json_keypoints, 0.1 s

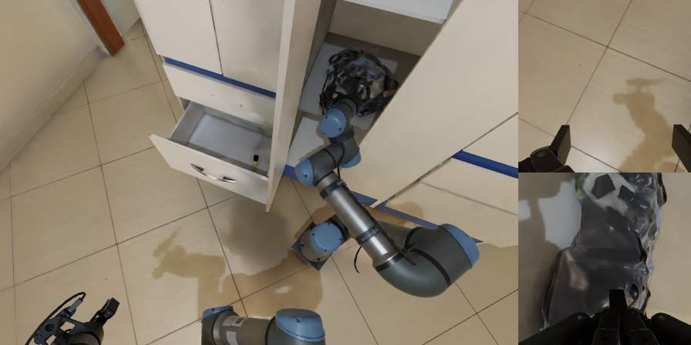R 244 -745 545, 10 -91 -40, 3 -40 92, 0. L 372 371 475, 49 2 -87, 2 -100 -1, 88. Camera 81 4 1301, 27 -30 -91, -74 -67 0
{"right": {"points": [232.4, -635.4, 592.9, 244.1, -740.5, 535.3, 244.8, -748.7, 554.1]}, "left": {"points": [312.9, 368.9, 579.1, 372.9, 317.7, 474.0, 370.5, 425.1, 475.2]}}

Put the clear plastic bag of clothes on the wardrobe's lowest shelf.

{"right": {"points": [234.2, -639.3, 591.1, 245.8, -744.4, 533.5, 246.5, -752.4, 551.8]}, "left": {"points": [312.9, 368.9, 579.2, 372.9, 317.6, 474.0, 370.5, 425.2, 475.2]}}
